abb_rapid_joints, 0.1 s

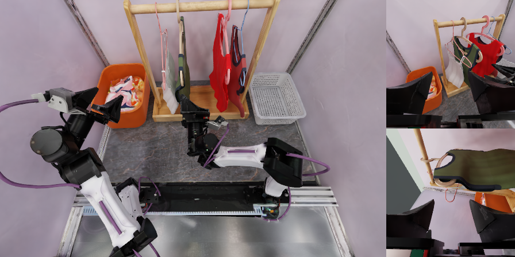R joints 68 100 59 75 66 58, 288 60 351, 98 1 22, 22 2 -98, 85. L joints 37 37 60 3 54 -18, 227 293 478, 91 -34 24, -33 -94 -6, 85. Camera -111 14 855, 49 3 -87, 1 -100 -3
T_ROB_R: MoveAbsJ [68.5,100.2,58.8,75.4,65.5,58.4], vmax, fine, tool0;
T_ROB_R: g_MoveTo 84.7;
T_ROB_L: MoveAbsJ [36.9,36.8,59.6,3.2,54.3,-17.8], vmax, fine, tool0;
T_ROB_L: g_MoveTo 85.2;

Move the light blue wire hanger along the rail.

T_ROB_R: MoveAbsJ [68.8,101.2,62.4,72.3,66.1,57.5], vmax, fine, tool0;
T_ROB_R: g_MoveTo 85.2;
